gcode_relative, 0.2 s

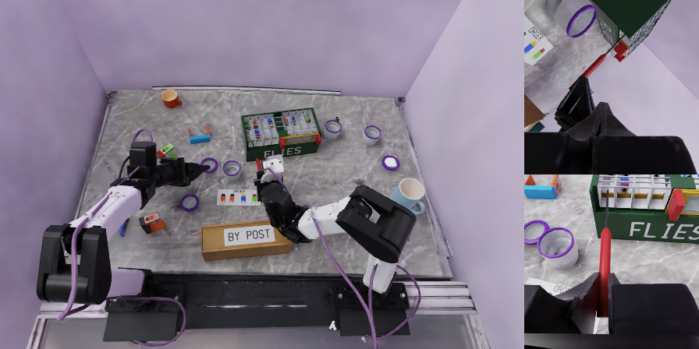R 334 -13 103, 95 23 -22, 23 -97 -1, 12. L 332 159 161, 59 -59 -55, 71 6 70, 0. Camera -164 16 965, 51 -3 -86, -1 -100 2

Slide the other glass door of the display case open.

T1 G91 G1 X1.8 Y0.3 Z0.5 A0.1 B0.0 C-0.1 S0.0
